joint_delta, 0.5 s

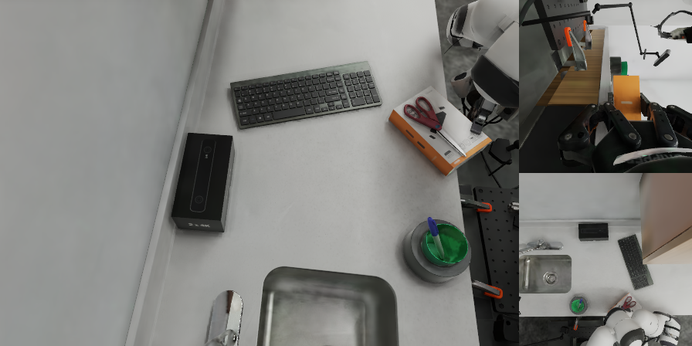R joints -27 68 -54 -111 57 42 -106, 205 -238 21, 38 93 0, 0 0 100, 43. Camera 648 303 809, 5 -45 -89, -100 -9 -1

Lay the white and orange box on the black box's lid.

R518460474476476486507460
